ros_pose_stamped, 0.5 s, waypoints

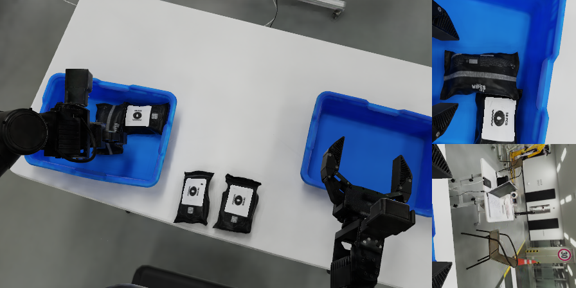R 452 -213 282, 98 -3 -18, -4 -99 -9, 103. L 386 339 63, 25 6 -97, 23 -97 0, 84. Camera 152 -1 1013, 29 8 -95, 25 -97 0
right_pose: {position: {x: 0.4525, y: -0.2131, z: 0.2817}, orientation: {x: -0.765, y: 0.046, z: -0.641, w: 0.022}}
right_gripper: {position: 0.1028}
left_pose: {position: {x: 0.3857, y: 0.3388, z: 0.0627}, orientation: {x: -0.985, y: -0.115, z: -0.128, w: 0.015}}
left_gripper: {position: 0.0836}

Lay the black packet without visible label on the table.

left_pose: {position: {x: 0.4005, y: 0.3394, z: 0.0157}, orientation: {x: -0.985, y: -0.117, z: -0.129, w: 0.014}}
left_gripper: {position: 0.0843}
